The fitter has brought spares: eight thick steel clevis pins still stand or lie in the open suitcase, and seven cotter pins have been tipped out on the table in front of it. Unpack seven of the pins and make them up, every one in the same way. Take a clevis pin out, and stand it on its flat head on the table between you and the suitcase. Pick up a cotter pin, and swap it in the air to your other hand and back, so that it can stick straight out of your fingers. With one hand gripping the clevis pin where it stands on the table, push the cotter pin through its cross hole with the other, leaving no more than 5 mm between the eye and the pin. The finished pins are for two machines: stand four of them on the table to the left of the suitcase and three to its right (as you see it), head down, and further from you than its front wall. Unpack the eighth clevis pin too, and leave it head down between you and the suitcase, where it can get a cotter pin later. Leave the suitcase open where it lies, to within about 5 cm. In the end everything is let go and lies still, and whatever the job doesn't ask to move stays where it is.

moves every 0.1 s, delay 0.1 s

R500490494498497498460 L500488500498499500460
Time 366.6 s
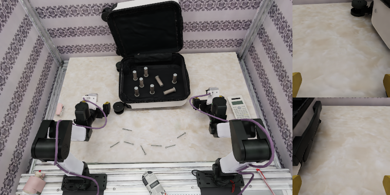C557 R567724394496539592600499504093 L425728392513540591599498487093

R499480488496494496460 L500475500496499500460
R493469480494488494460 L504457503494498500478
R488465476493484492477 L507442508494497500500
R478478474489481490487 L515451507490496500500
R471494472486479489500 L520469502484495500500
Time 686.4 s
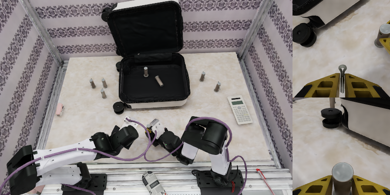C557 R491734357437530571574498567019 L468718347518570569585525453003

R502504496
R501504496
R501504496
R501504496
R501504496
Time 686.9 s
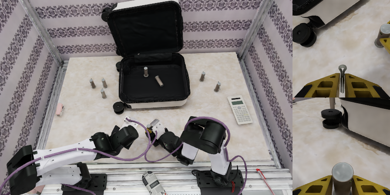C557 R492734357436529572574498567019 L468718347518570569585525453003

R501504497
R501504498
R501504498
R501504499
R501504499
R500504499
R500503499
R500503499
R500503499
R501503499
R500503499
R500503499
R500503499
R500503499
R500503499
R500501499499500499533 L502499501500499496498
R500499500499500499533 L504498501500498492498
R500498500500500500525 L507496502500495486498
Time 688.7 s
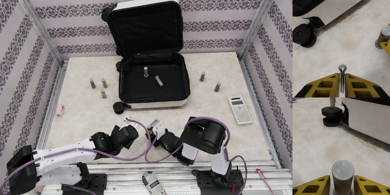C557 R493737355437533570574497567037 L468718347519570569585524453003

R495482506504501506500 L510496503499493480498
R492469508506501510500 L512498504499492476498
R491462509506501511500 L512500504499491474498
R491452510507501512500 L511502504498490473498
R490444510507501512500 L512501504498490473498
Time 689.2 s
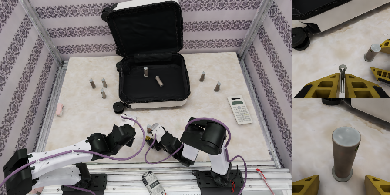C557 R495742353440542568573494568050 L472714348529564571592503460003

R491440511507500513500 L513499505499490472497
R493441510507498512500 L513498505499490471497
R496444510506495511494 L513497505499490470497
R499446510506492510494 L513495506500490470497
R503447511506489509500 L513494506500490470497
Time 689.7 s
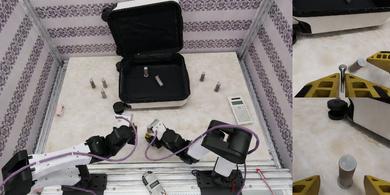C557 R494731353435541565570498571047 L475712349538555574592474472003

R504450508507485508500 L513494506500490470497
R504453505507482507500 L513494505500490470497
R504454503508480507500 L512494506500490470497
R504454501508478507500 L512496505500489471497
R503451501509477508500 L511497506500489472497
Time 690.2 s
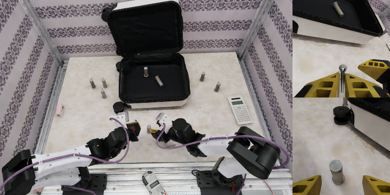C557 R500724354426543552558502581045 L480709351546541579581444482003

R501447502510476509500 L510497506500489472497
R499441503512476510500 L508496506501488471497
R499438505513476510500 L508495505501488471497
R500438504514475510500 L507495505501488471497
R498442504514477509500 L506493506501488471497
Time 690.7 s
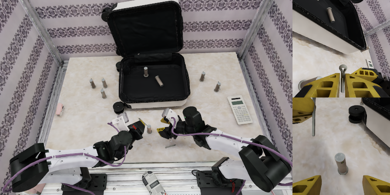C557 R505718353416544531538509592045 L485707353547527584561421492003

R497446503514479509500 L504493506501488470497
R492452503514482508500 L504494505501488471497
R490458506514486508500 L503494504500488471497
R488463509514490507500 L501495503500489474497
R489466512514494507500 L500493503501490475498
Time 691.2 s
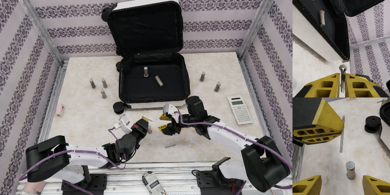C557 R504711351410542512519511598045 L490705355542513590534406498003

R489466515515496508500 L501492504501491476498
R488465516516497508500 L502492504501491477498
R487465516516497508500 L503491503501492478498
R486463516517497509500 L504491503501493480498
R486462518517498509500 L501494502501495485498
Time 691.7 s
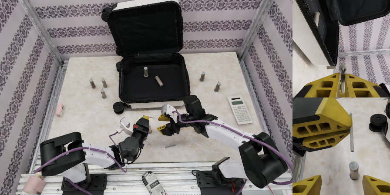C557 R502712350410543508516513598045 L491703356535504594510400500003

R486462519517499509500 L499497501501497491498
R485461520517500509500 L499500499501498495498
R485461521518500509500 L500503499
R487461523518501509500 L500505499
R489461525518502509500 L501506499
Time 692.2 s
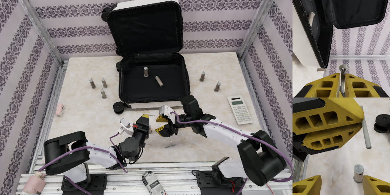C557 R500712348410543505512514598045 L491700357532499595500400499003

R491461525518502510500 L500505499
R491461525518502510500 L500502499
R491461524518502510500
R491461523518502509500 L499503499
R492464522516502509500 L499503499
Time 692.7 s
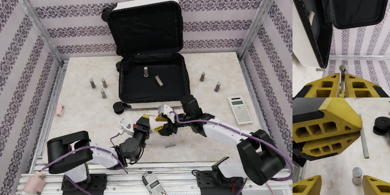C557 R499710350409542506512512599045 L492700356531499595498400499003

R495472517513502507500 L499503500
R498480511510502505500 L499503500
R499487507507501504500 L499503500
R499489504506501503500 L499503500
R500492503504500502500 L499503500
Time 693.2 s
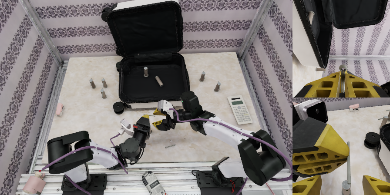C557 R497704354407536511513502599045 L492701356531498595498400499003

R501496501 L499503500
L499503500
L499503500
L499503500
L499503500
hold
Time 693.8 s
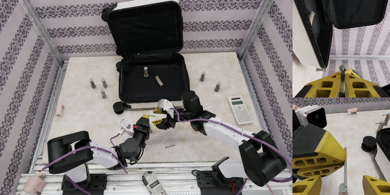C557 R497702355407534513513500599045 L491701356531499595499400499003

hold
hold
hold
R500500499500500500460
R500501499499500500460
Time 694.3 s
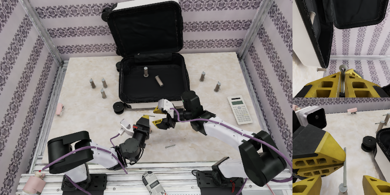C557 R497702355407534513513500599035 L491701356531499595499400499003

R500501499499500500477
R499501497
R499501497
R499501497
R499501498
L500500500500500500528
L500500500500500500528
L500500500500500500519
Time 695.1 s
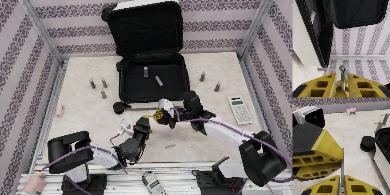C557 R497702355407534513514499599003 L491701356532499595499400499021

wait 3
L497500497
L493500493500501502500
L489499492500502506500
L488495490502503509500
L490490492503505513500
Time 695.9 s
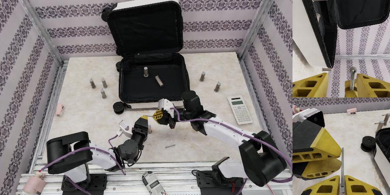C557 R497702355407534513514500599003 L489704355532502595504400500030

L493492494504507519500
L495495496504510524500
L496498496504511527500
L495500498504512529500
L495503497504513530500
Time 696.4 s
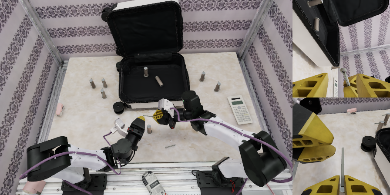C557 R497702355407534513514500599003 L485701353538505592525403495030

L495504497504514531500
L495505496504514531500
L496505495504515531500
L496504495503516530500
L497501496503517528514
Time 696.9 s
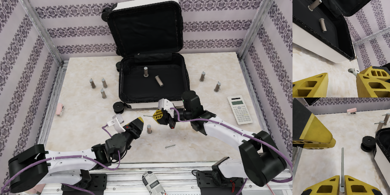C557 R497702355407534513514500599003 L482702353546517587555418486030

L499497497504517526514
L503491498504519525507
L505487498505520523500
L506485499505521522500
L507485499505522521500
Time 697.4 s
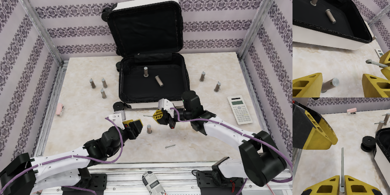C557 R497702355407534513514500599003 L479706353553534578576441474044

L507484499505523520500
L507483499505524519500
L507483498505525518500
L507485498505526517500
L508487498504527516500
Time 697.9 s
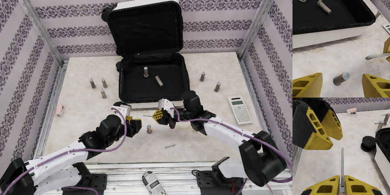C557 R497702355407534513514500599003 L479705354558548566581463455044

L508489498504528515500
L508487497504529514500
L508485497504530512500
L508484497504531509500
L507485496504532508500
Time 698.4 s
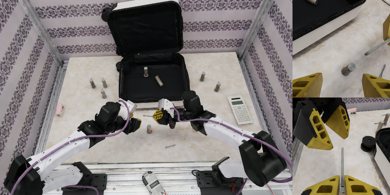C557 R497702355407534513514500599003 L479706356563561548571480433044

L507486495504533505500
L508485495504534503500
L508484495504535499500
L508484494505535497500
L507483493505534493500
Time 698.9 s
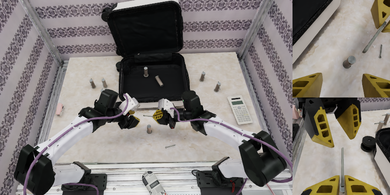C557 R497702355407534513514500599003 L479706358569568525546486412044

L507482493506534490500
L507481494507533486500
L507481494507532483500
L508480493508529480500
L508479493509526477500
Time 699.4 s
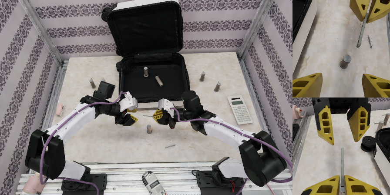C557 R497702355407534513514500599003 L479707358579562502512487402044

L510477493509522477500
L511476495508518478500
L514477495506513483500
L516478497505509486500
L516478499504506489500
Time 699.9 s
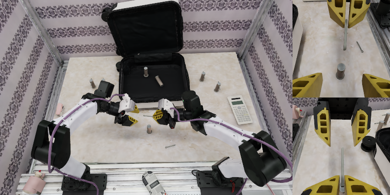C557 R497702355407534513514500599003 L481706357587548489491493401044

L516481499503505491500
L514483498502504492500
L513484499500503493500
L513486499499502494500
L514487497499502494500
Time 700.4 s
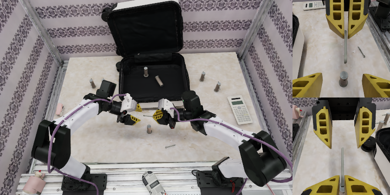C557 R497702355407534513514500599003 L484704357588545488488498401044

L514487497499502494500
L510489498499502495500
L507490497498501496500
L505491497498501496500
L504492497498501496500
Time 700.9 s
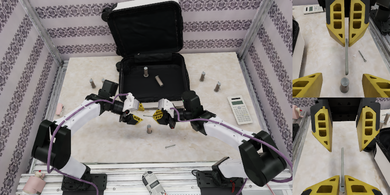C557 R497702355407534513514500599003 L487703357589544488487499401044

L504492497498502496500
L504492496498502496500
L503493496498502496500
L503493497499502497500
L502495498
